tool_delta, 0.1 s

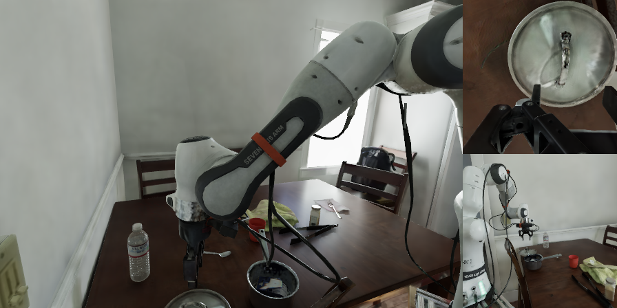R -76 420 484, 0 100 2, -3 2 -100, 68. Camera 590, 1 22 98, 100 -3 0

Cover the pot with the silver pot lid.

R492501505498500501501
